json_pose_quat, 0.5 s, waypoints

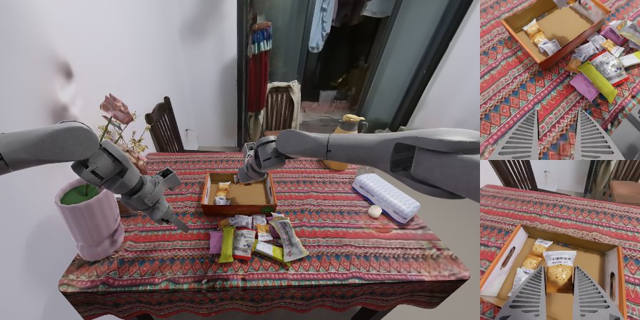R 687 3 124, 57 19 -80, 28 -96 -3, 54. L 466 225 130, 27 -23 -94, -65 -76 0, 70. Base. Camera 49 23 677, 82 -1 -57, 0 -100 0
{"right": {"position": [0.687, 0.003, 0.124], "rotation": [0.059, -0.939, -0.130, -0.313], "gripper": 0.054}, "left": {"position": [0.466, 0.225, 0.130], "rotation": [0.061, 0.923, -0.341, 0.168], "gripper": 0.070}, "base": [0.000, 0.000, 0.000]}

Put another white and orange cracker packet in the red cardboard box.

{"right": {"position": [0.751, 0.016, 0.062], "rotation": [0.051, -0.918, -0.118, -0.375], "gripper": 0.051}, "left": {"rotation": [0.060, 0.923, -0.340, 0.169], "gripper": 0.071}}
